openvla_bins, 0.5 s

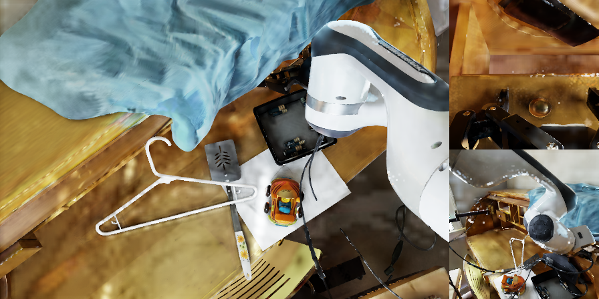R 126 -212 855, -50 -42 75, -76 63 -16, 81. Camera 968, 0 -23 -97

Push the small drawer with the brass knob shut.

133 134 128 128 128 128 255
